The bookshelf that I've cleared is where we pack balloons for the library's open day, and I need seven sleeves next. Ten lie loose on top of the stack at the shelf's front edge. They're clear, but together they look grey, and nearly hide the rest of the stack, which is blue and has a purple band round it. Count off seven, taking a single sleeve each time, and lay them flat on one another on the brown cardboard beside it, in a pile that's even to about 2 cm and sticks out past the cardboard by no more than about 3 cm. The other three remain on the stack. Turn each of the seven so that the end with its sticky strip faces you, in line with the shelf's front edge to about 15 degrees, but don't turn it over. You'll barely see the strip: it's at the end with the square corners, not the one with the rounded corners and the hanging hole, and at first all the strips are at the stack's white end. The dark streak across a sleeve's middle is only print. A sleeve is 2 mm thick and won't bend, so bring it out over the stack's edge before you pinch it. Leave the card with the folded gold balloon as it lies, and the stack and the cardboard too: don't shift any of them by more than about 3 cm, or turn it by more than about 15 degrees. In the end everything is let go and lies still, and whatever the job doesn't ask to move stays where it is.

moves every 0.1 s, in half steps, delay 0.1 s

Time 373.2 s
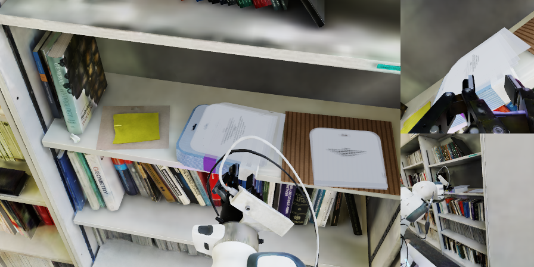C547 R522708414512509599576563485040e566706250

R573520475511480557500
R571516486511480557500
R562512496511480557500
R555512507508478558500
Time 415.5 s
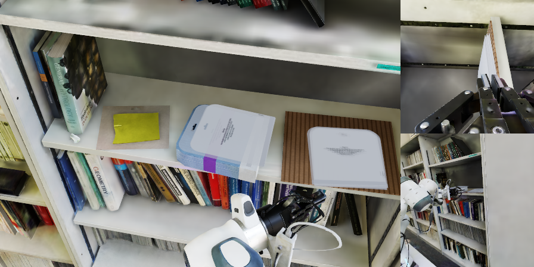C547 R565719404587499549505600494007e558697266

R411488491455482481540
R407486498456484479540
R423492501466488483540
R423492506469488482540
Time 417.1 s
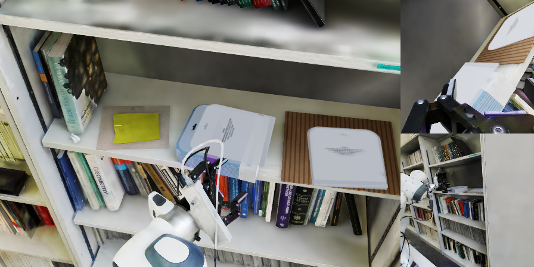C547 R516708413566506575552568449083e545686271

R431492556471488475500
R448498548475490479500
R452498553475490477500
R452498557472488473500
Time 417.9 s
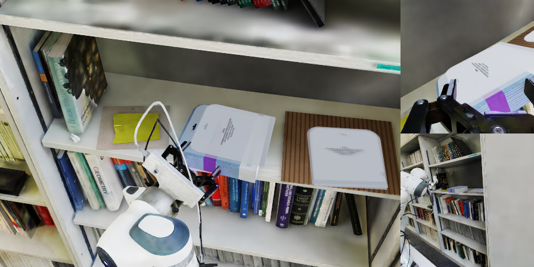C547 R499706428552510585578535448083e537683279

R490506567473480461500
R500506564477480462500
R504500550483486470500
R506500542487488473500
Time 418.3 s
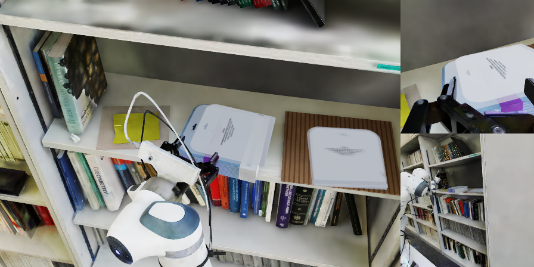C547 R498708436544513589588512454083e535683282

R505498537488488474500
R503498533489488476500
R503498525492490483500
R504500519496496491500
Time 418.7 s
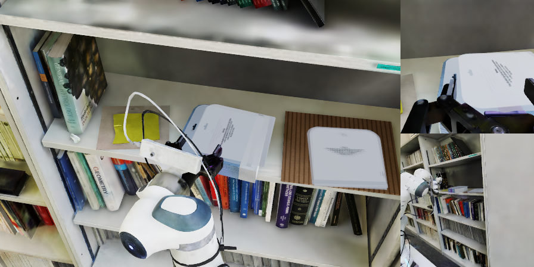C547 R499709441539515591592497461083e535684283

R504504517
R501502513
R501504510
R502504508
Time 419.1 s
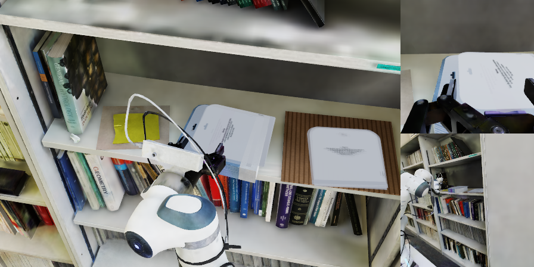C547 R500711442538515591592493463083e536684284

R500504507
R500506507
R498504506
R498502506
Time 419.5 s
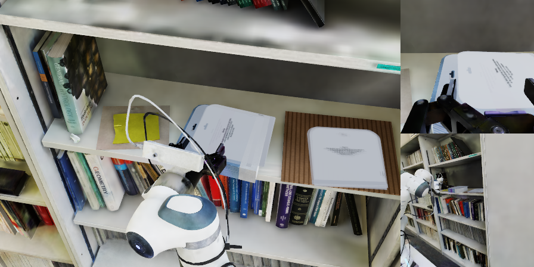C547 R501711442538515591592492463083e536685284

R497502505
R497502505
R497502505
R497500505
R500496504
R501492503
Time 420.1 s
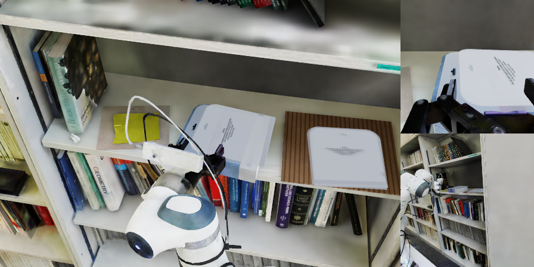C547 R500712442538515591593493463083e535685284

R502492501
R503496499
hold
hold
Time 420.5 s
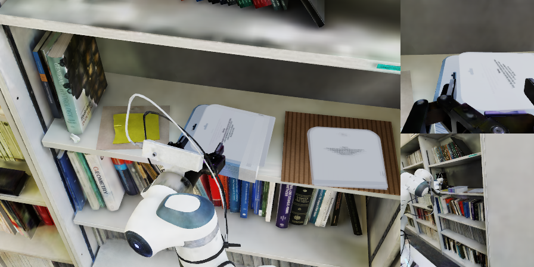C547 R500711443538514591592494462083e534684284

hold
hold
hold
hold
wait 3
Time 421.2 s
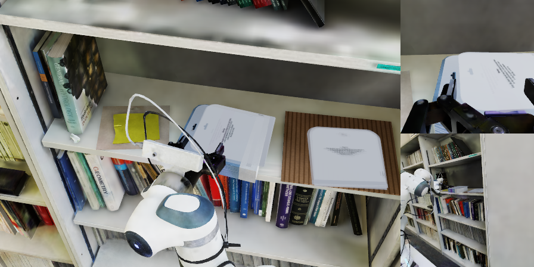C547 R500711443539514591592494462083e534684284

hold
hold
hold
R500500500498500499460
R500500500498500499460
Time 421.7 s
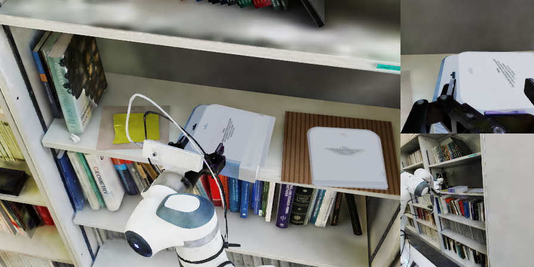C547 R500712443539514591592494462082e534684284

R498500499498500499460
R498500499499498497460
R498498499499498497469
R500498500499498497478
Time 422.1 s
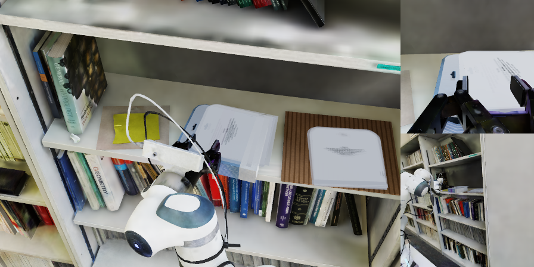C547 R500712443539514591592494462050e534684284

R500498500499500497487
hold
hold
hold
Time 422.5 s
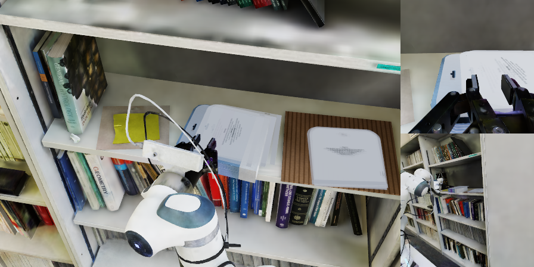C547 R500712443538514591592493462032e534684284

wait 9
R495484482502500501510
R488470466502500501510
R490470441508496514509
R496480424512494529500
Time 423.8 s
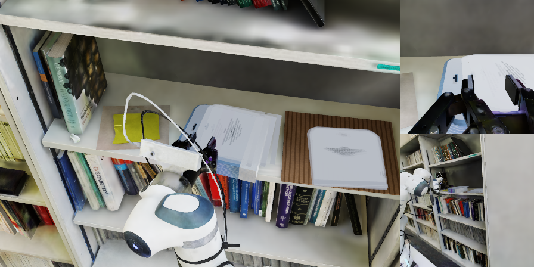C547 R499708441537513592593494463042e534683282

R514498411516490541500
R527512408517486551500
R542516411519482555500
R551518412520480558500
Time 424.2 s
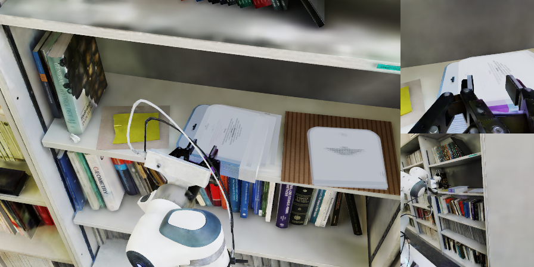C547 R500705430533512594593511465043e541683272

R558518416521478561500
R562520418518478561500
R540516438515482547500
R542516441513480546500
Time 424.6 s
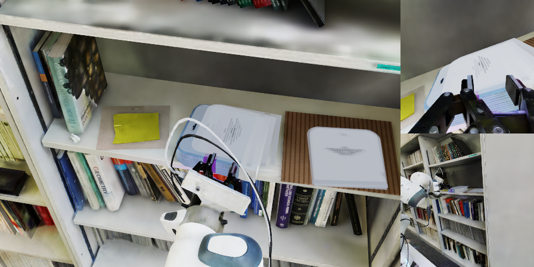C547 R511707420524511596590536473043e555693260

R543516444514480549500
R528514456512484541500
R541520458512482545500
R546526461511480550500
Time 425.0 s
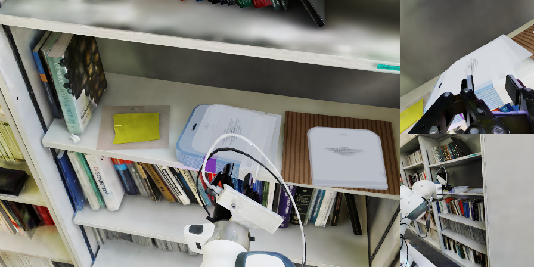C547 R519707414517509598583553481043e565704251

R558528465510478556500
R565530468510478559500
R564526474511478561500
R559522485511478561500
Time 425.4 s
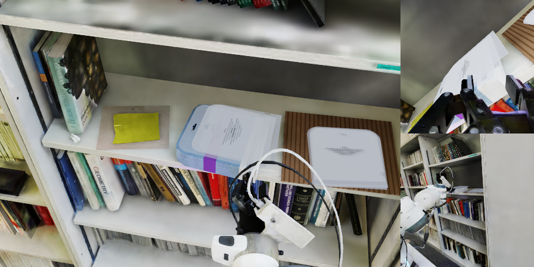C547 R529710409507508599569571489043e571717245

R549520498508476562500
R541520507505476563500
R533518516502476563500
R524514525502476563500e511536538
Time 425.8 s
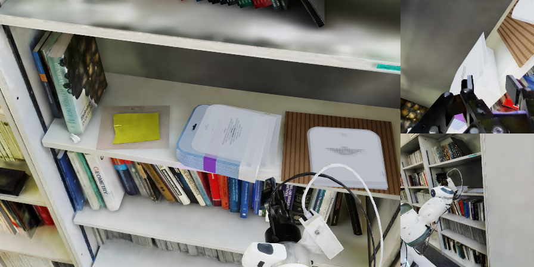C547 R539712407497505600548588497043e575730242

R512512536501474562500e508516550
R505510544499474561500
R499508547496476559500
R494506546494476558500
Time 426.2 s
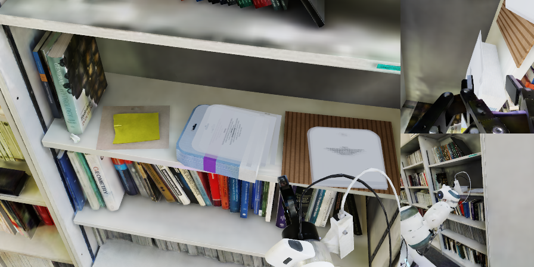C547 R543713410486501599522598502043e576734247

R486506552494482543500
R483508556494488527500
R483506546496492514500
R480504542497494508495
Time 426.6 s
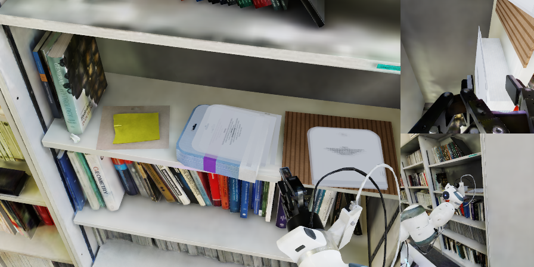C547 R543714417478499598503600501043e577735254

R485506535497496505495
R487508532497496505500
R488510530497496505500
R487512527495496504485
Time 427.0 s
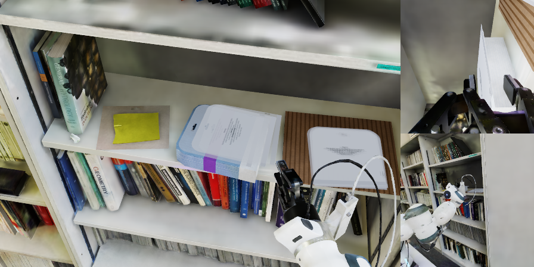C547 R542713421478498597501600502037e577736259

R487510527495496504485e491472530
R486510526496498502487
R486510526
R487510520e490470522
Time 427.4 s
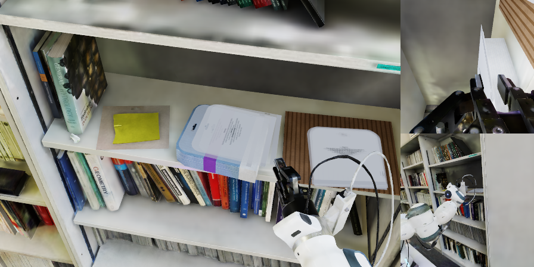C547 R541713424477499597501600502022e576736262

R489512517e492470516
R491512511
R492512509
R491512506
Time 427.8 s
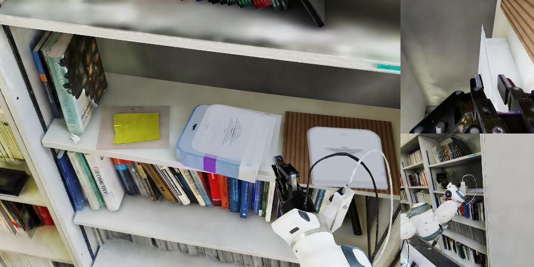C547 R541713425478498597500600502022e576735264

R490512505
R490510505
R492506505
R496502502
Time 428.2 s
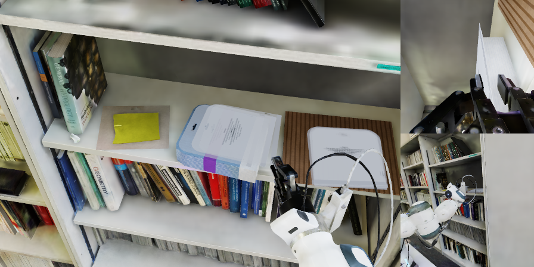C547 R540714426477500597500600501022e576733264

hold
hold
hold
hold
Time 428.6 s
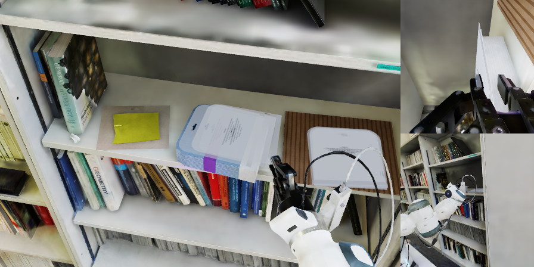C547 R539714426477500597501600500022e575731264

hold
hold
hold
hold
R501500498501498503477
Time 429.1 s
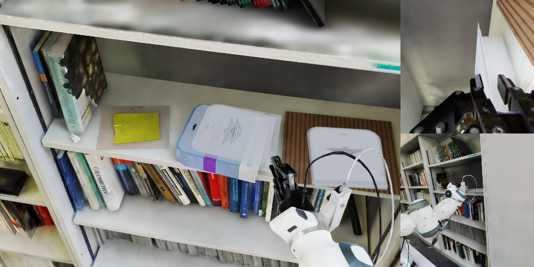C547 R539714426477500597501600500022e575731264

R501498498501498503477
R500500500501500503479
R502500501501500503488
hold
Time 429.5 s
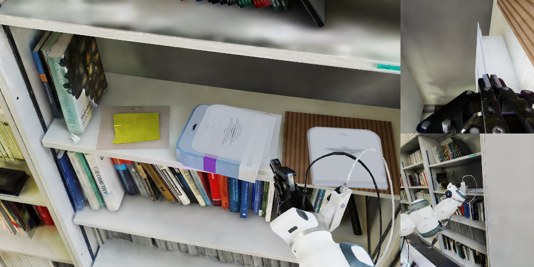C547 R539714426476500597500600500002e575731264

hold
hold
R501478498505500508498
R500458496509500515498
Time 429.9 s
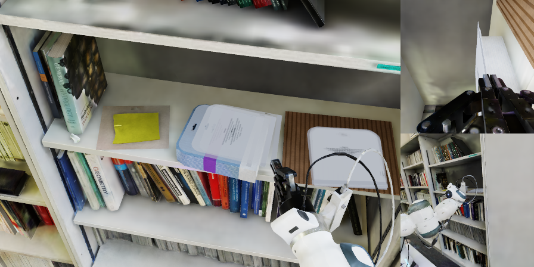C547 R540714426476500597499600500002e575732264

R515452476509516513498
R531456458506534509498
R544472442504548505498
R553482427505554503498e513562413
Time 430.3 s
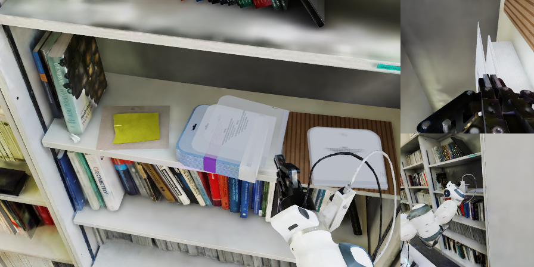C547 R542709425485497599496600502002e577738262

R558490423505556503498e508528410
R559494426504558500498
R555492436503558499498
R547492445503558499498e493438441
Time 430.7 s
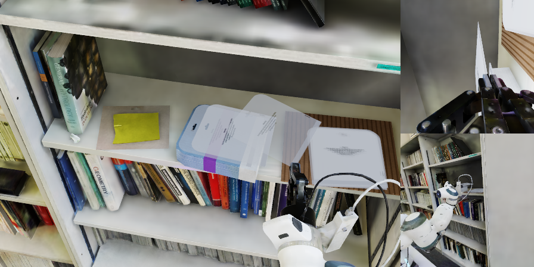C547 R551708418512496599495600505002e578744253

R542492456503558499498e488412459
R541494465502560497498
R539492473502562494498
R534488477501562491498e466348509
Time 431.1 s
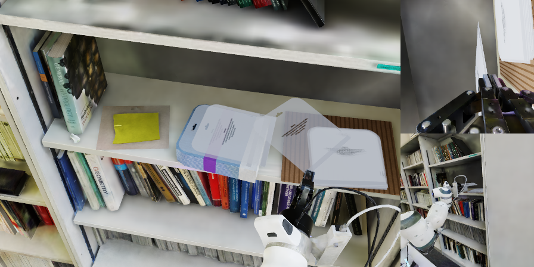C547 R559709413540497592493600506002e577739250

R527488484501560491498e456336529
R524490489502560489498
R518496495502558489498
R513504499502552489498e431346563
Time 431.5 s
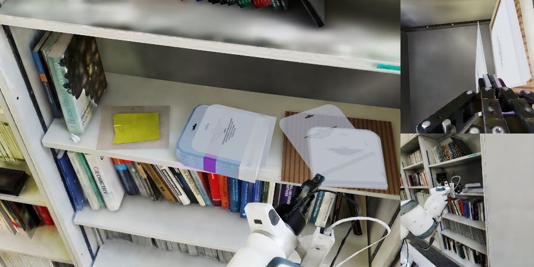C547 R564710411564498577495600507002e574725254

R511508502501544491498e429360559
R514500500501532491498
R518492497502532489498
R519494496504532490498e434402541
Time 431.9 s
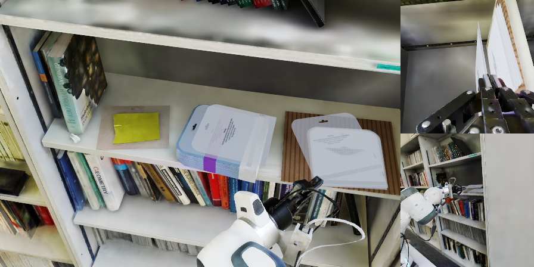C547 R564713411577498564497600506002e569712263

R517504496503534492498e432412554
R510502499503534492498
R506490499504526490498
R503482499504518490498
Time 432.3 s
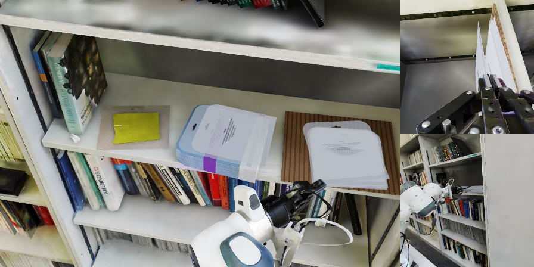C547 R566716411585499553498600506002e563705268

R507482497503510492498
R510484495503508492498
R512488493502506494498
R510490492502506494498
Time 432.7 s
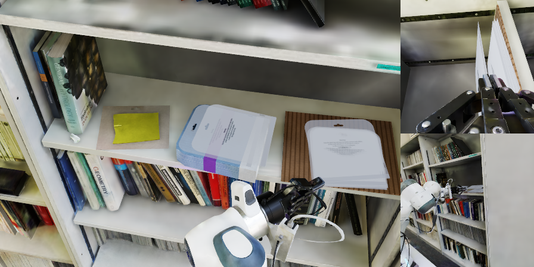C547 R566715412587497550500600506002e560702271

R504490493502506494498
R502492494
R499494497
hold
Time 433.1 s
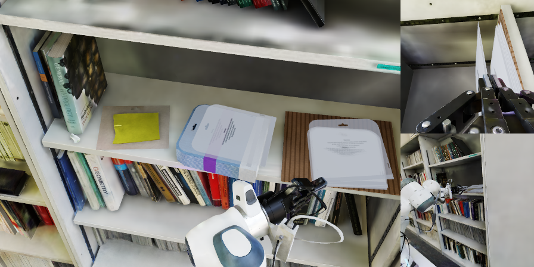C547 R567714411588494547502600507002e559700271

hold
hold
R502504501
R500504500
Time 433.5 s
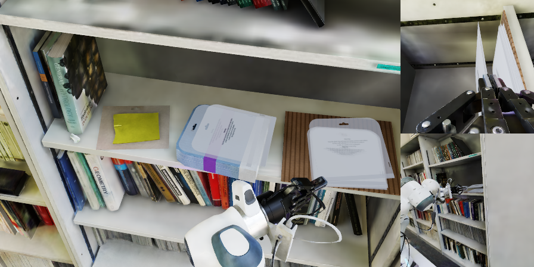C547 R567714411588493547504600507002e558698271

R499504502
hold
hold
hold
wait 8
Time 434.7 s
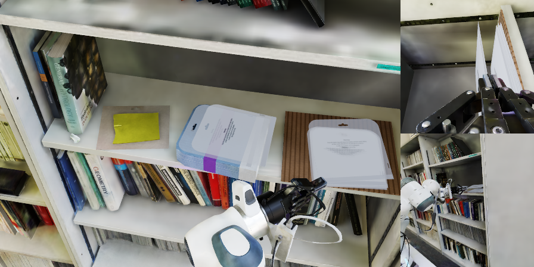C547 R567714411588494547502600507002e558699272

hold
R500496500
R502520501497500501498
R502544504494500501498
R502554504492500502498
R501554503490500501498e493494507
R499538502493500500516e492490502
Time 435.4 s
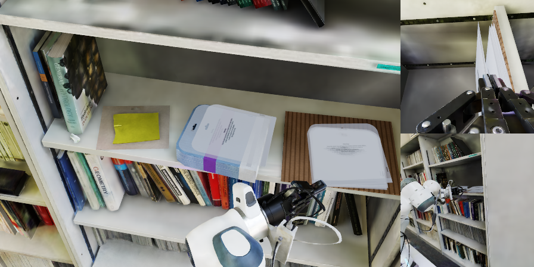C547 R567719412588496547502600505002e559700273

R498522499496498500516
R498510496498498499515
R498504496498498499507
R498504496
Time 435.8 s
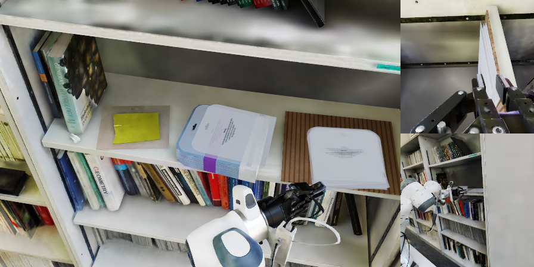C547 R567722412588498547501600503018e559700274

R498504496
R498502496
hold
hold
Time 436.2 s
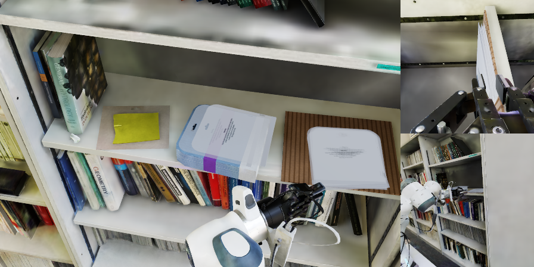C547 R567723412588499547501600502018e558700273

R502498497
hold
R511498476500500500500
R517500459498500503500
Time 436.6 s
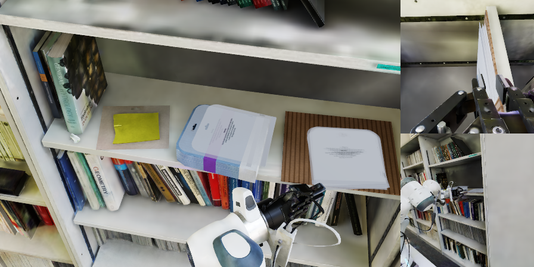C547 R567723411588498548502600502018e558699272

R518500452
R514494464498500503492
R505492477499500502492
R498492496499500502483
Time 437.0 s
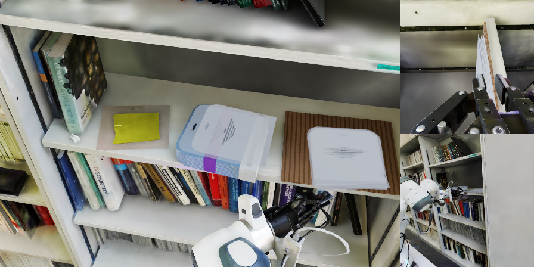C547 R570723406588499547501600501013e558698267

R494492510499498502490
R495492523499500502491
R497492531
R500492538
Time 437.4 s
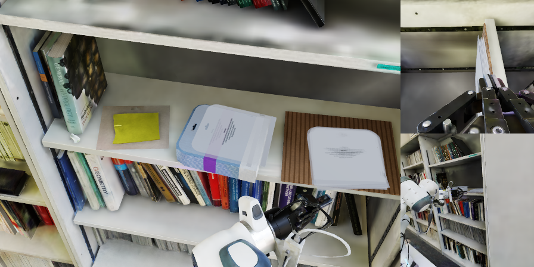C547 R570723405588499548501600501000e558697266

R503494540e492502535
R504494535e492502531
R505494534
R503494533
